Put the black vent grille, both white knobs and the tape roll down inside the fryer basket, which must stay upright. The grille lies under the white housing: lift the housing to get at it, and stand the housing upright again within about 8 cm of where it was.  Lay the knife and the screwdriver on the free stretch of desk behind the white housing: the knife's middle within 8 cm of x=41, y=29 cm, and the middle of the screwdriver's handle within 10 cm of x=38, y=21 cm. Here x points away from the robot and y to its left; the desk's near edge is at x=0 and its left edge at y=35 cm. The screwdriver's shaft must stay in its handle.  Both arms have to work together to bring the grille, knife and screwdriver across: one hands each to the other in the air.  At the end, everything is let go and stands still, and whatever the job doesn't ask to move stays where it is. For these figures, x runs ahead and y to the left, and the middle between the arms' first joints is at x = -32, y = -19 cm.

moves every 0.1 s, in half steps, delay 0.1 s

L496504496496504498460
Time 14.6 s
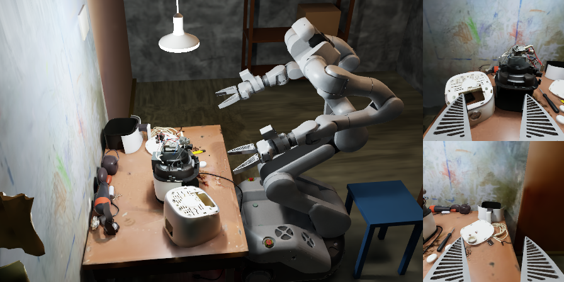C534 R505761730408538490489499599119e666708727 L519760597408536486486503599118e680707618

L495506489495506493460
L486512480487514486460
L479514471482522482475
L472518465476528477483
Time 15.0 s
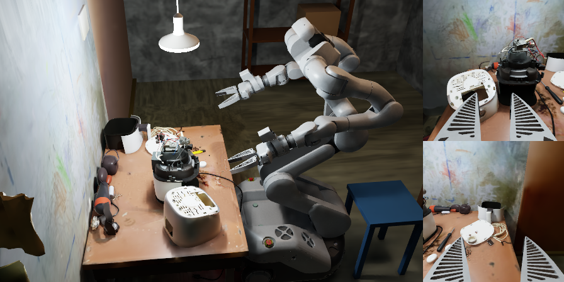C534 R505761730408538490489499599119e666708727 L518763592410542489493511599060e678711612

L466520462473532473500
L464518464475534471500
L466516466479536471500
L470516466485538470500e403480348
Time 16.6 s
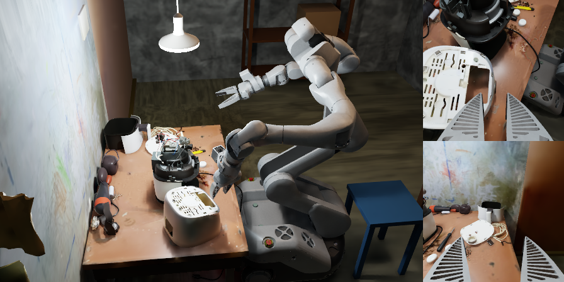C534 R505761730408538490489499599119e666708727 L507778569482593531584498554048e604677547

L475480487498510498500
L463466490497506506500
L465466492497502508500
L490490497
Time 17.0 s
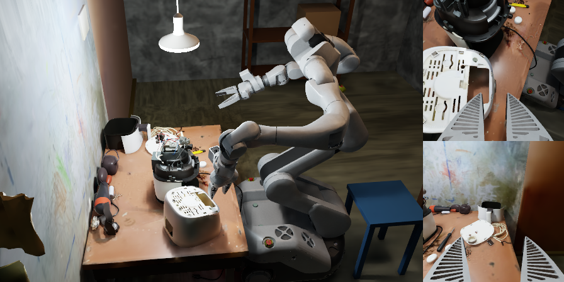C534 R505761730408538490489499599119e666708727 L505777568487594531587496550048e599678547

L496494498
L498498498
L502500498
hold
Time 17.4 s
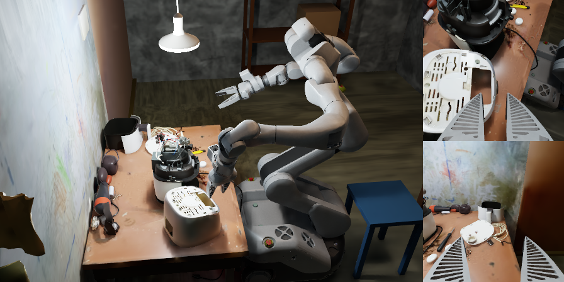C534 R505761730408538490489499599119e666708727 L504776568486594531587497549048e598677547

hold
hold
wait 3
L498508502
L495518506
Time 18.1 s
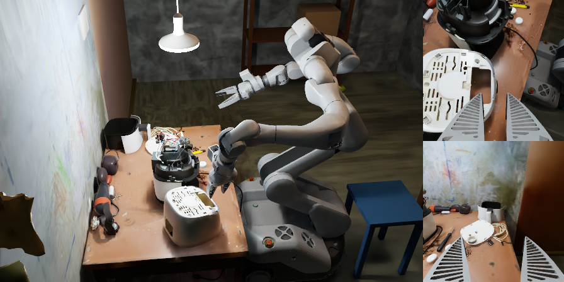C534 R505761730408538490489499599119e666708727 L504777568487594531587496549048e598678547

L489534511
L484546516e494546497
L479554522e492556497
L481560528
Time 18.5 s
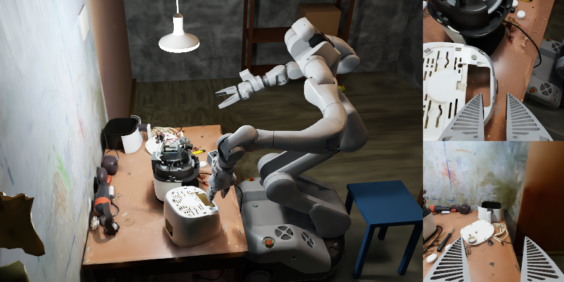C534 R505761730408538490489499599119e666708727 L504786569487595530587496549048e597683547

L479556528
L479554524
L484540516
L487526511
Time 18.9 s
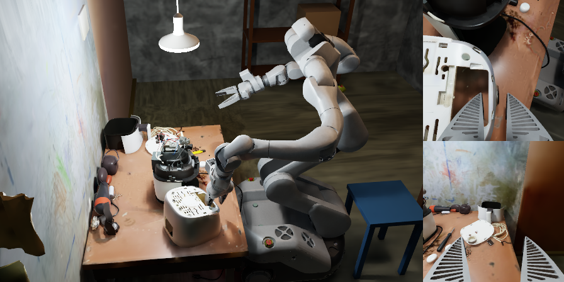C534 R505761730408538490489499599119e666708727 L502797573487594531587496549048e594692547

L491512505502500502460
L494504503502500502460
L494500501500500502469
L496500502500500502484
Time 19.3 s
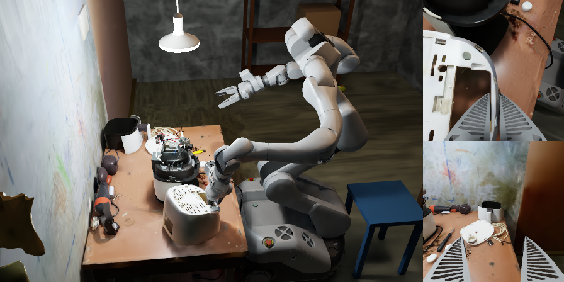C534 R505761730408538490489499599119e666708727 L501800574486594531587496549016e593694547

L498500502502500502485
L498500502502500502485
hold
hold
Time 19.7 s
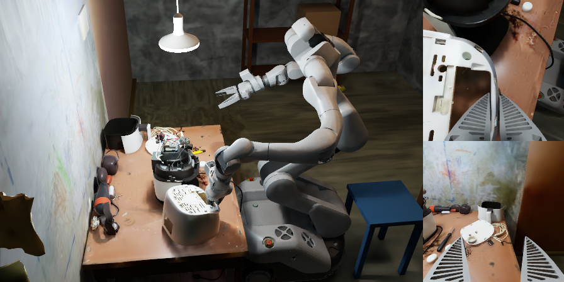C534 R505761730408538490489499599119e666708727 L501800574486594531587497549016e594694547

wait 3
L500492502
L500484502498498502490
L502466500495498506490
L506456499495496507490
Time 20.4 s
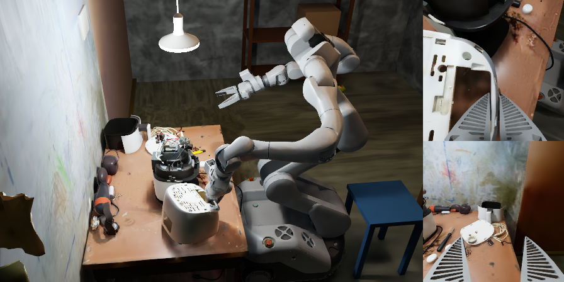C534 R505761730408538490489499599119e666708727 L500797575484594530587499550016e595693547

L520476500
L534500502
L532504504
L526500503e522512501
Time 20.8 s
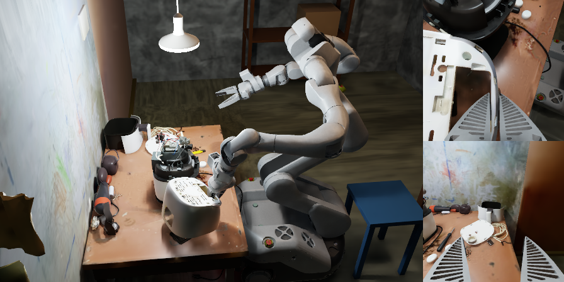C534 R505761730408538490489499599119e666708727 L502791575480594529586503551016e600687546

L526500505e524518501
L525500507
L536502506
L544506505
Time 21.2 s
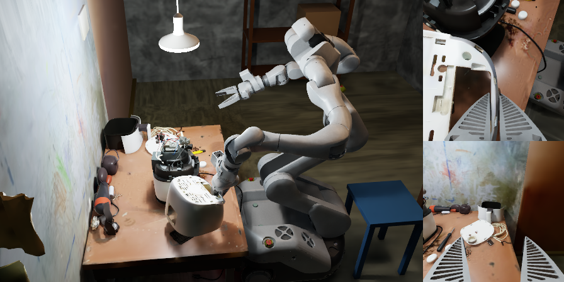C534 R505761730408538490489499599119e666708727 L505789575480594528586503551016e604689547

L559514509
L565514512503500494490
L583514516503500492490
L597512517503500492490e572502508
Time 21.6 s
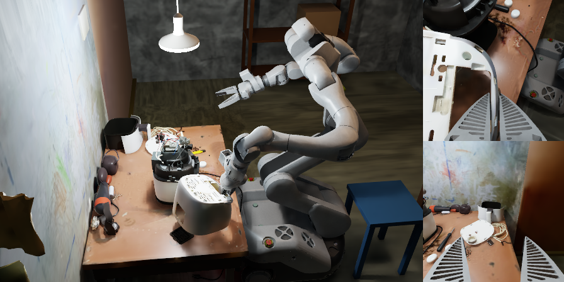C534 R505761730408538490489499599119e666708727 L514789577480594529586503551016e613692547

L606516522503502492490e579494509
L612522523503502490490
L592530519505502489490
L571534514505502489490
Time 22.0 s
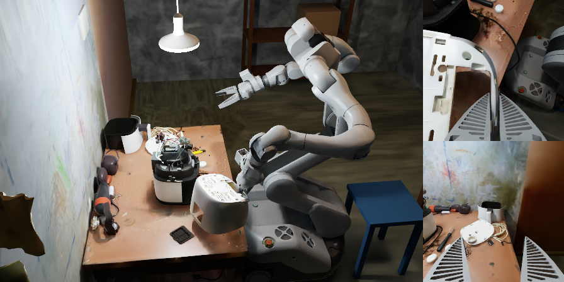C534 R505761730408538490489499599119e666708727 L532790580484594530587498550016e626692549

L538538504505504491490e493466495
L518542500505504491490e467458488
L509532495501504492490
L504516498
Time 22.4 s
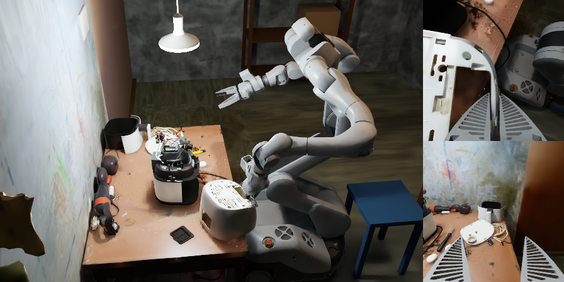C534 R505761730408538490489499599119e666708727 L539798581491594534587491548016e626688548

L498504500500502500533
L498500502502502500533e494490499
L498498500502500500527e494490499
L500500498500500500505
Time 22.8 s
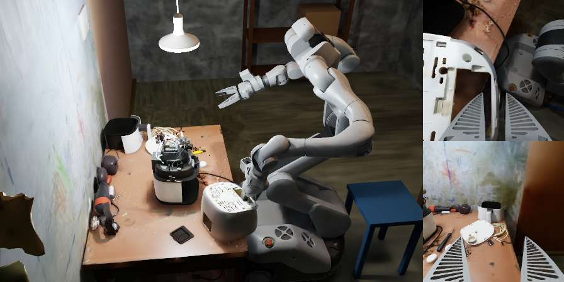C534 R505761730408538490489499599119e666708727 L539799581492593535588490547044e624687548

hold
hold
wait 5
L502492498
L503484494498498504500
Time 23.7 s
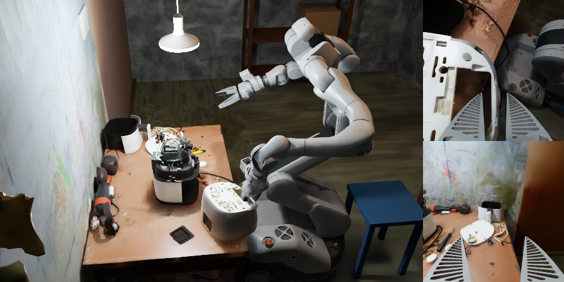C534 R505761730408538490489499599119e666708727 L539799581492593535588490547046e624686548

L509468489495496506500
L518456482495494507500e553480510
L520438482495494507500e559470513
L532434488495496506500
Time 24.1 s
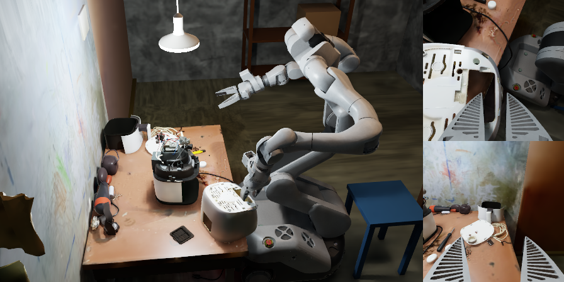C534 R505761730408538490489499599119e666708727 L538789578485594531587498549046e631684549

L514428485497492506500
L493428477499486506500e529472509
L457434469501476510540e506470501
L438450463503470510540
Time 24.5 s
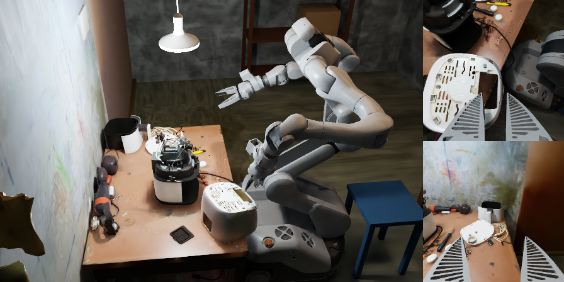C534 R505761730408538490489499599119e666708727 L536773574476593529583504555055e639680552

L411456449504464515529
L392456441506458521510
L386458441505456523505
L386454439505456523500e467516490
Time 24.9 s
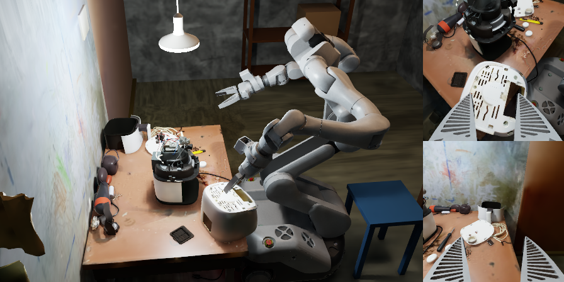C534 R505761730408538490489499599119e666708727 L519765566459588524566510575090e635681550

L386462439506464519500e455510489
L394476439504472517500
L396494444505494513500
L401514448507512507500
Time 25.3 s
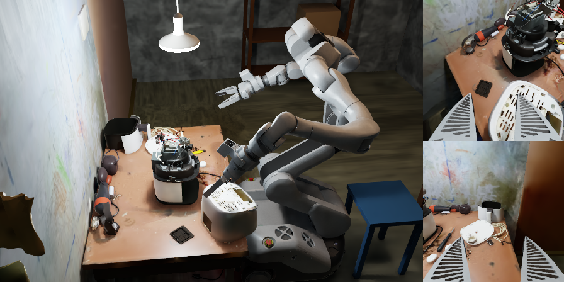C534 R505761730408538490489499599119e666708727 L497761555445581518547513588091e626683548

L422526459506522503500
L443524471502524500500
L460518481500520500500
L466512484500516500500e439498501
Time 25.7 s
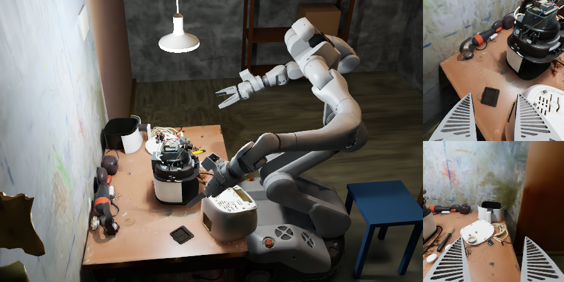C534 R505761730408538490489499599119e666708727 L485768548448580528558509581091e609677547

L467498486500512502500
L454476483499510508500
L448474482499510508500
L452486482499512506500
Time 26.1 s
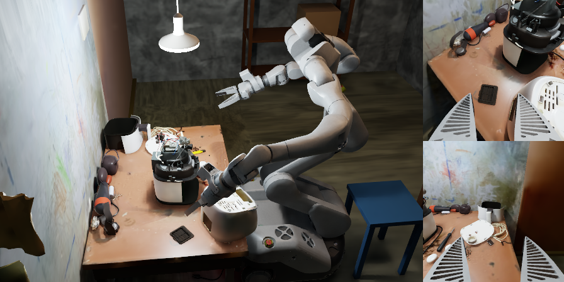C534 R505761730408538490489499599119e666708727 L484777547454582534564505576091e599680547

L444498481499514506500e450572496
L439516489502516504500e433584504
L451558506504514498500
L463588506501510494500
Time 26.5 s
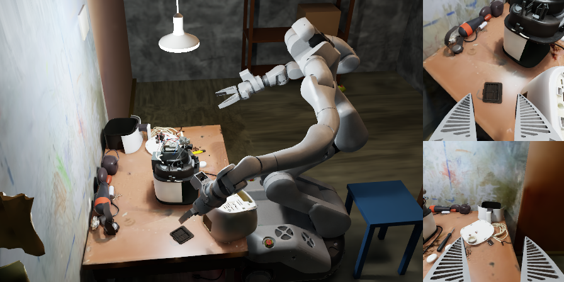C534 R505761730408538490489499599119e666708727 L479784543459583537572504570091e589691547

L475592507499508492500
L483586510499506492500
L487560509498504496500
L491540509498502496500
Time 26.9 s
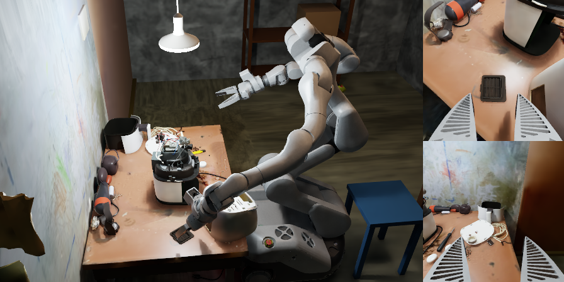C534 R505761730408538490489499599119e666708727 L476803543466586538575501566091e575700552

L496518504e477494507
L496506504e488490503
L495492493
L496494498
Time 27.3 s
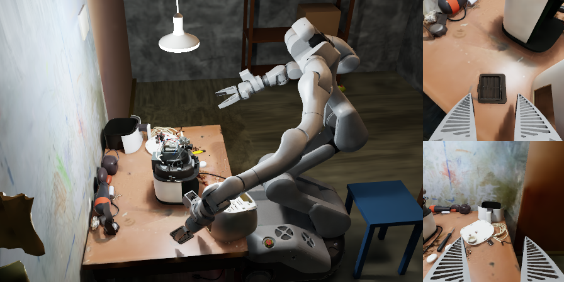C534 R505761730408538490489499599119e666708727 L476807544468587538575500566091e571700553

hold
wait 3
L496508502
L493518505
L487528511
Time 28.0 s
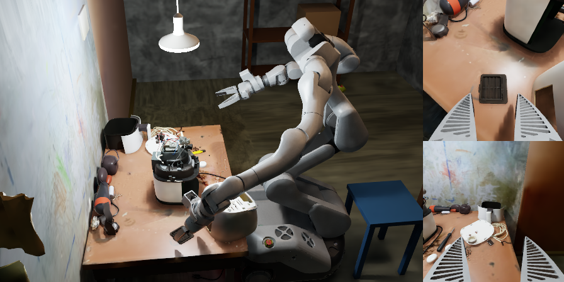C534 R505761730408538490489499599119e666708727 L475807544467587537575500566091e570700554

L484534512
L486524513
L491514509
L498510502e481494508
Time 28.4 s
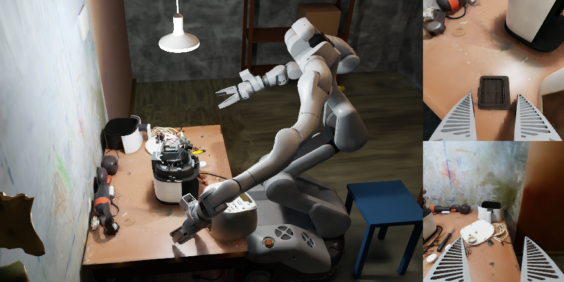C534 R505761730408538490489499599119e666708727 L473812546467587538575500566091e565702556

L500510500e483492506
L495496493500502502460
L496498498500502502460
L498498504500502502479
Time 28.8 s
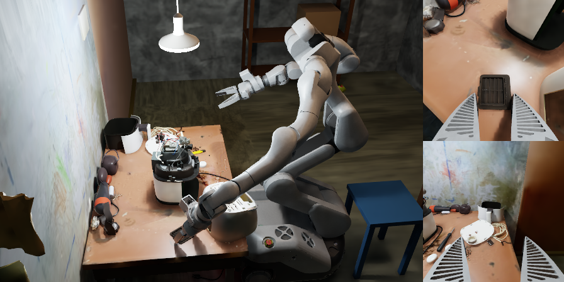C534 R505761730408538490489499599119e666708727 L472813545467587538576500566071e563701557

L502500502500500500485
L504502498500498498485
L502502500500500500485
hold
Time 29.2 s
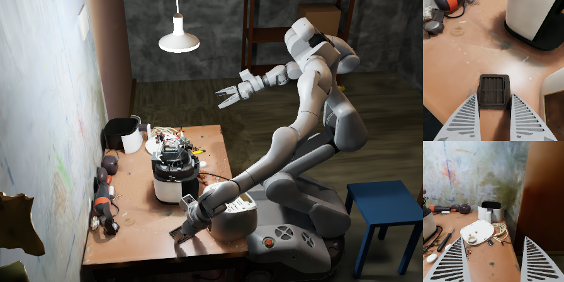C534 R505761730408538490489499599119e666708727 L472813546467587538576500565068e563701557

hold
hold
hold
hold
R501500494500496500476 L500492500
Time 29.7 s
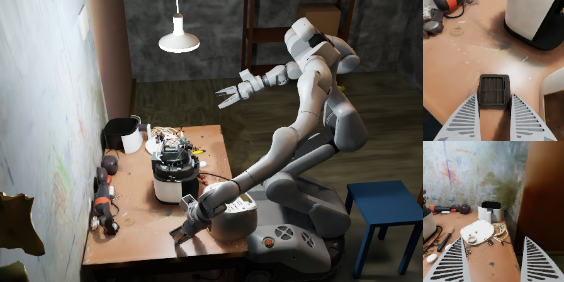C534 R505761730408538490489499599119e666708727 L472813546467587538576500565068e564701557

R501498488502492502476 L500482500502500502490
R501496474504484504489 L500462498506498503490
R500496462503476506500 L504446496509498505490
R502494452505468509500 L504418496511500507490
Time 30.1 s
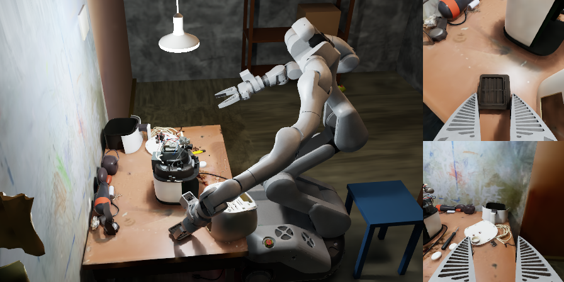C534 R505761727408537483481498598093e666709730 L471807546465585540576501565068e567699555

R500490446505464511500 L508404497511500509490
R501490442505464511500 L506388497513500510490
R501490440507464511500 L513386495515500510490e539452478
R499488439507462511500 L515390510515502512490e547452479
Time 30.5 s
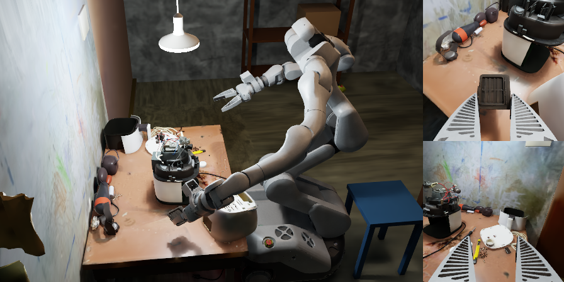C534 R506760716413532463458492591093e664713740 L472787547459577548576500565068e575693550

R499488441505462511500 L522394519511506513490
R499488441505462511500 L545424547508512515490
R501488442507462511500 L562450570508516515490
R499490456505472509500 L565484562503516508490
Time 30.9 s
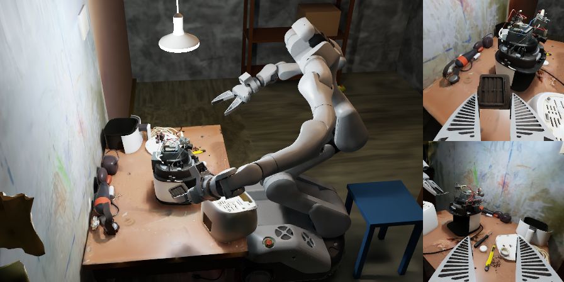C534 R506759704424529442437486576093e657720751 L475765555452566558579504561068e586684547

R497490470503480506500 L555500547500512504490
R496492479503486506500 L538500537502510504490
R498494482502488504500 L548526538504508498490
R500496484502488504500 L544524535502508498490
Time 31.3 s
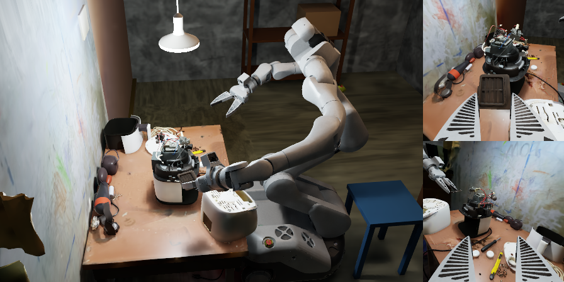C534 R506758698431528433428481567093e651725757 L481759564452562562583510554068e595680547

R498494484502490504500 L540522535502508500490
R498494482502488504500 L542522537502508500490
R500494480502486504500 L542516541504508500490
R499492474503482506500 L554516555506510503490e555540496
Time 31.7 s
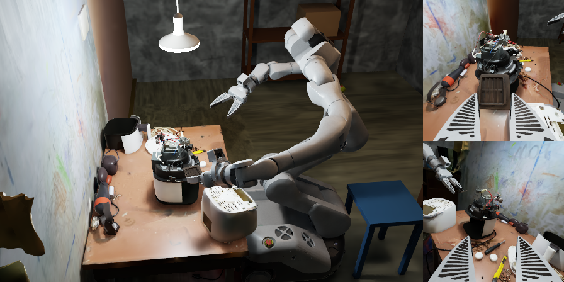C534 R507757694436527428423479560093e647728760 L486757570453559565586513550068e601681547

R500492468503478506500 L559508565505512507490e569558496
R499490456505470509500 L568508588507516509490
R500488448507466511500 L572504607505520511490
R501486442507464513500 L561506618499520512490
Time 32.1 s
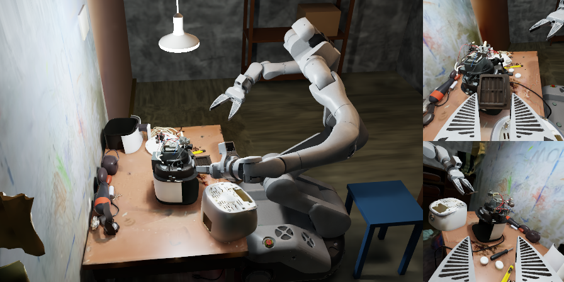C534 R507757687448527419415474546093e637732767 L495755585455554571589520541068e612688547

R501486442505462511500 L549510620495518511490
R498488443505462511500 L538514625491518511490
R496486445507462513500 L530518626487518511490
R496486445507462513500 L526516628487516511490
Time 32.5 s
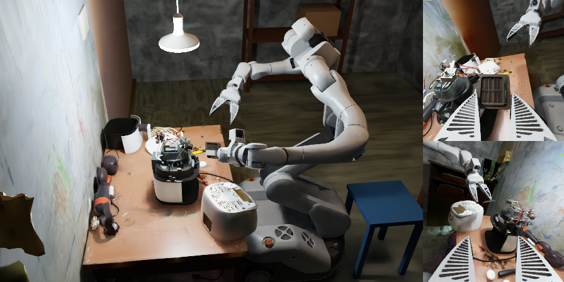C534 R509756676469528409408467521093e618738773 L503755610460553574591530528068e620691548

R496484447507464513500 L524516628486516513490
R493484455507468513500 L523516615487516511490
R492484461505472513500 L521512601487514509490e482506498
R491486473503480508500e426492514 L514510568489510505490e488514501
